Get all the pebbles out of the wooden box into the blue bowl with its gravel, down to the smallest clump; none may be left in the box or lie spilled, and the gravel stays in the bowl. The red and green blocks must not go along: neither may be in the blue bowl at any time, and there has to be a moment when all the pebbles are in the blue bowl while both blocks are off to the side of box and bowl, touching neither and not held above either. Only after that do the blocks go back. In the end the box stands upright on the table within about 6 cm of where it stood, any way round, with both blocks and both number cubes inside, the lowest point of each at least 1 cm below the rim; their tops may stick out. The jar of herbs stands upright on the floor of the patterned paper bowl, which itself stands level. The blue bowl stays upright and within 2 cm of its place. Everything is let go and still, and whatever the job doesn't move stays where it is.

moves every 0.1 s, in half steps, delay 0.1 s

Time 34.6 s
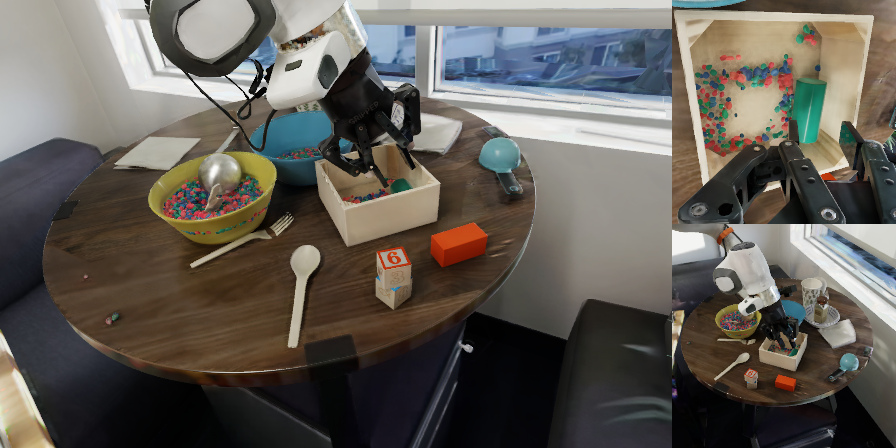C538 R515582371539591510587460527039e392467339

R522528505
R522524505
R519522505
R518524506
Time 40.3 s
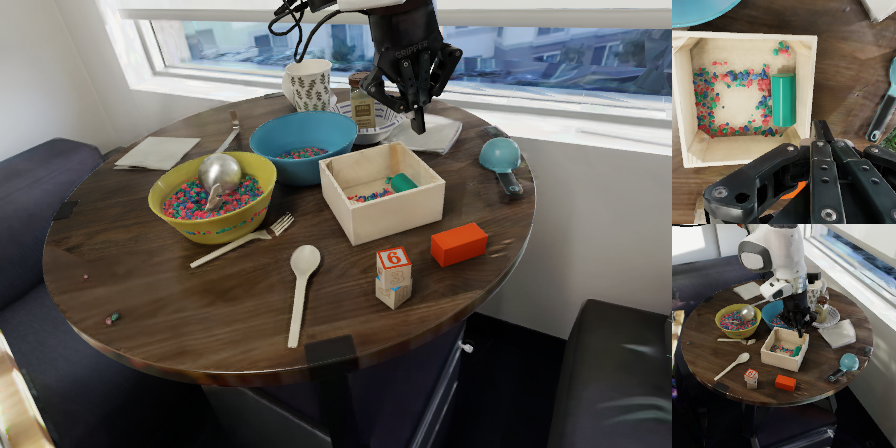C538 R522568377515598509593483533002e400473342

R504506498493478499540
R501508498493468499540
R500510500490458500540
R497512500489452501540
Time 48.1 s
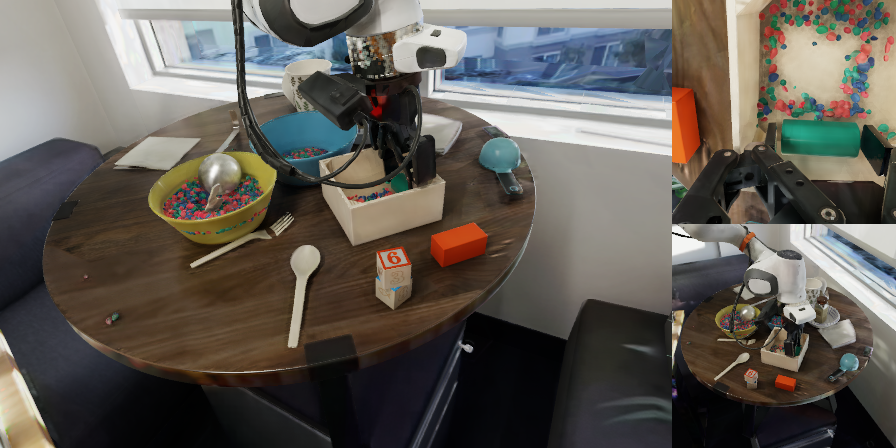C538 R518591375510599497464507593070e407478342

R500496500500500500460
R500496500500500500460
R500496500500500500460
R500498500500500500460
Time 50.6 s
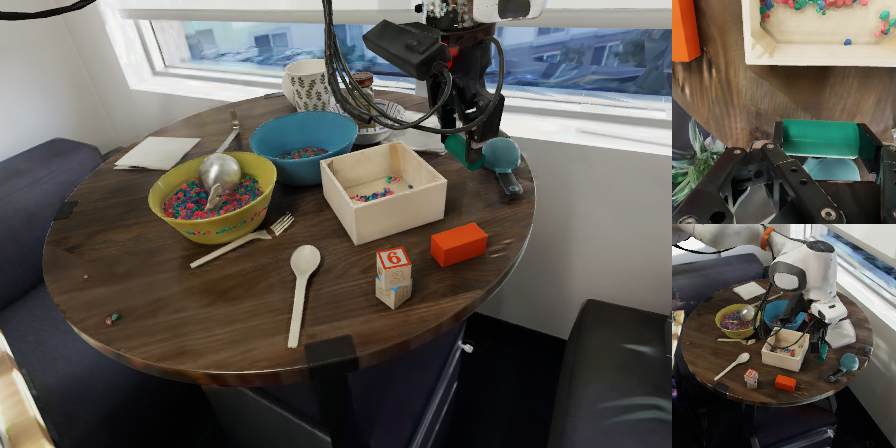C538 R538582382508600503467499595060e420494343

R514546508
R513544506
R513540506
R512534504
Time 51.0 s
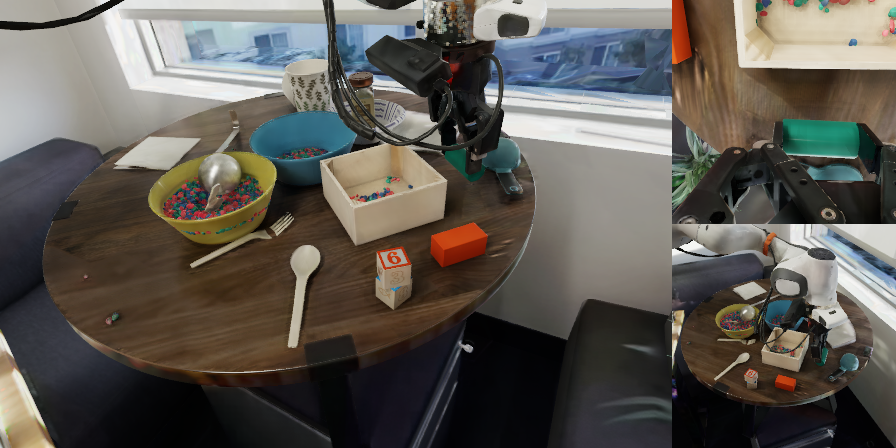C538 R539585383508600503467499595060e421496344

R511534506
R511534506
R511536506
R509532505
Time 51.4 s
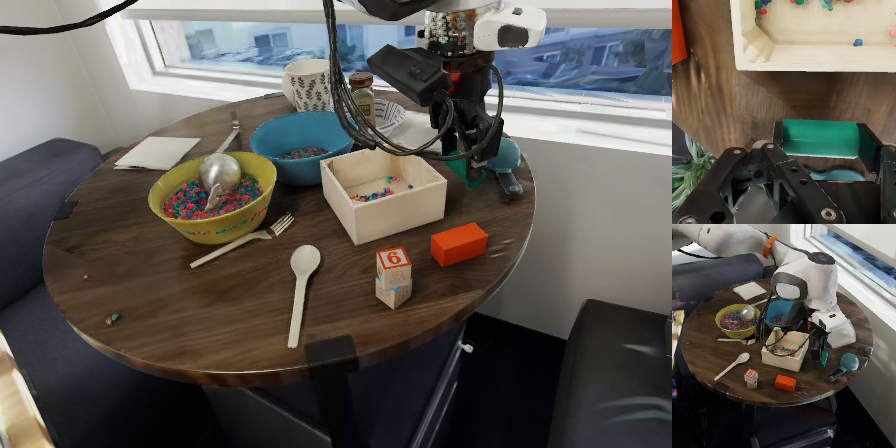C538 R539588383508600503467499595060e422497344

R509526505
R509520505
R508516506498500499514
R508516506498500499514
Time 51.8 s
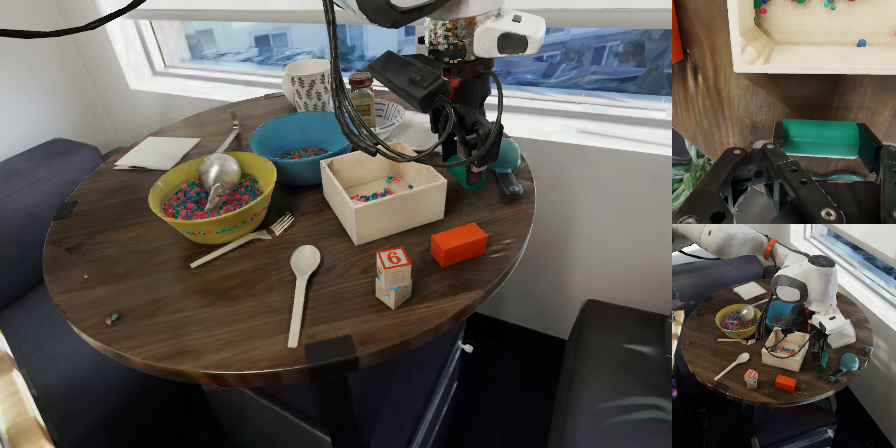C538 R539590383508600503467500595060e422498344

R508516506498500499514
R508516503498500499508
R508512503
R506508502
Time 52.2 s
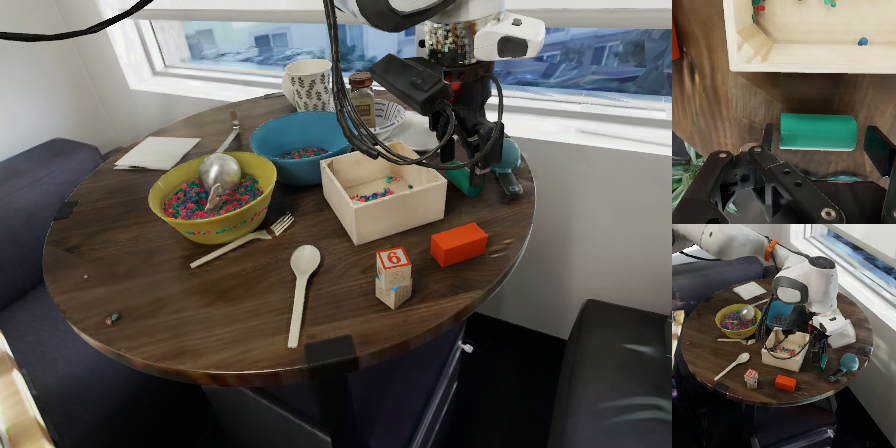C538 R540591383508600503467500594074e423499344

hold
hold
R498496499
R497496498
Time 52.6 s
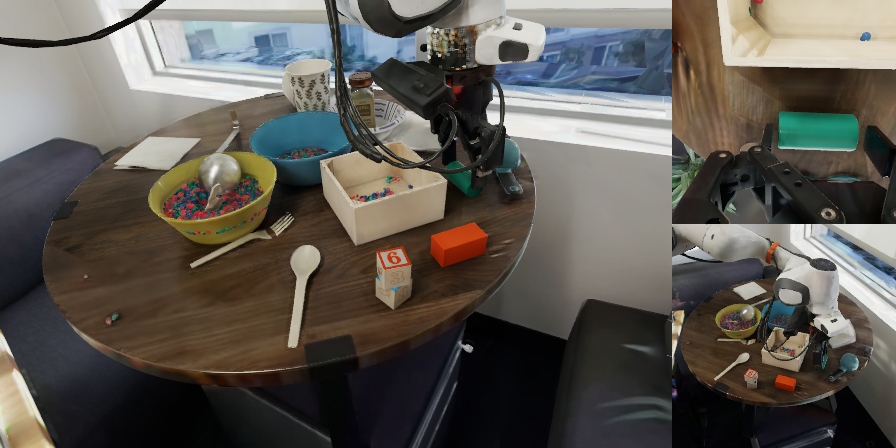C538 R540592384508600503467500594074e423500345

R497498498
R497498498
R497498498
R497498498
R497498498
R497498498
R497498498
R496498499
R496498499
R496498499
R496488499
R496476499
R491450498500508500500
R487426497498514499500
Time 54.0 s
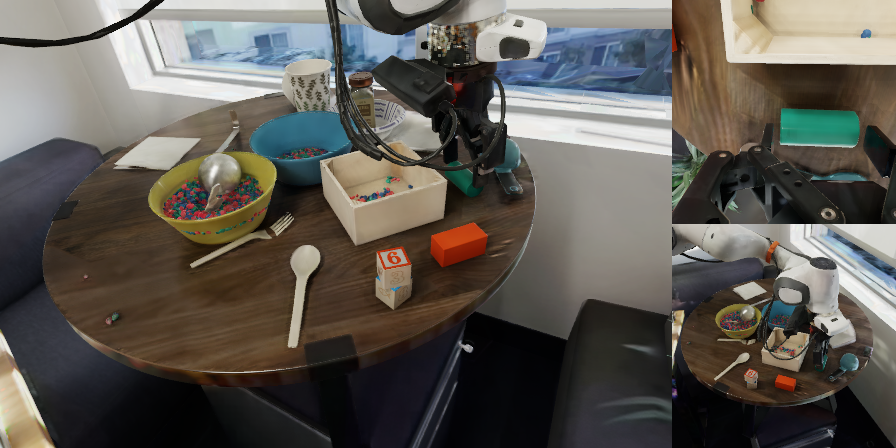C538 R541590383509600503468500595074e422499345

R479418494497524495500
R469418491495534493500
R458430485492542491500
R452442480489546491500
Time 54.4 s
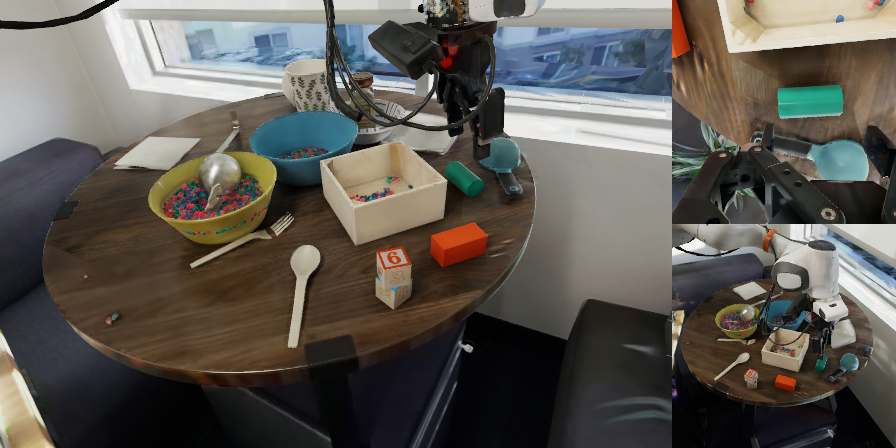C538 R540578384514599501483501599074e418493346

R445456477489548489500
R441468474490548487500
R434482471491550485500
R428492469491550485500
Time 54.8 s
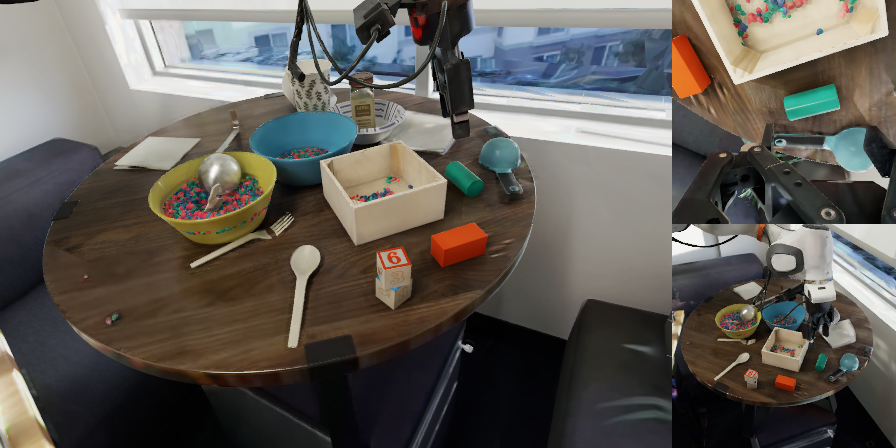C538 R534571382519598492510506599074e411486348

R422496469491550485500
R420498470491550485500
R418498471492548484500
R420498472492548484500
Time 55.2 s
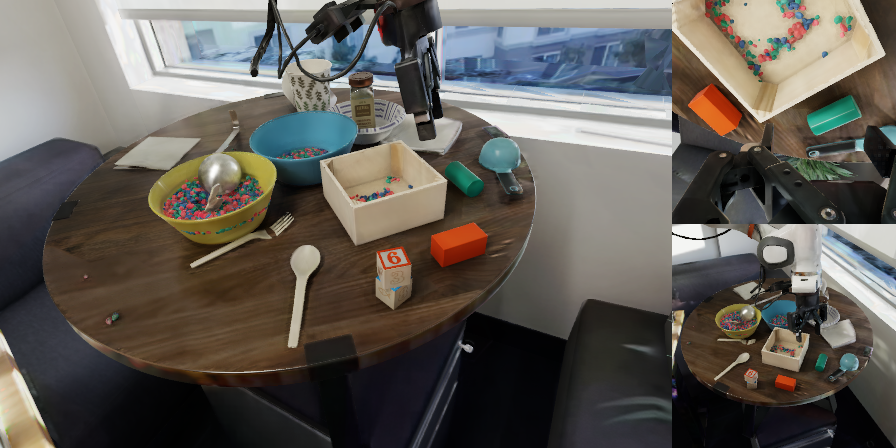C538 R525570379522596482537509592074e402479350

R420498472492548484500
R420498472492548484500
R424498473492548484500
R424498473492548484500
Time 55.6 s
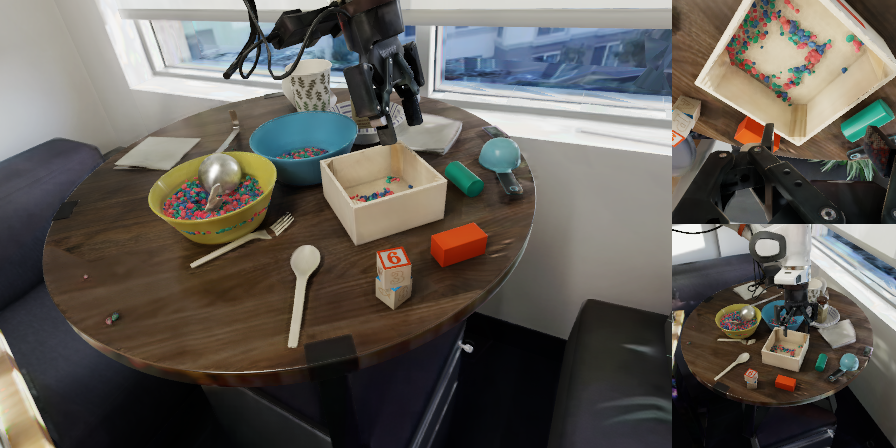C538 R516570376523593472561509579074e394474351

R424502473492548484462
R423504472491548485462
R424506473491544488464
R430506476493540489474
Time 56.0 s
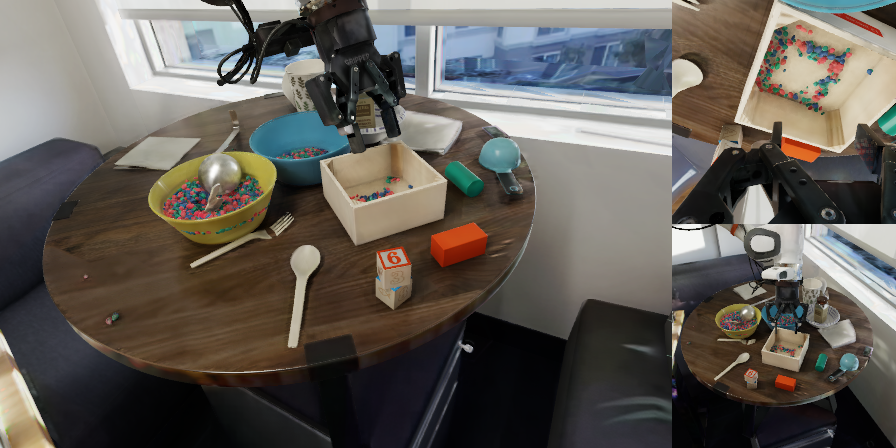C538 R508571374523591464578505562057e390472351

R443504478493532492484
R452500480493526492494
R458498482494522495500
R464498484494518495500
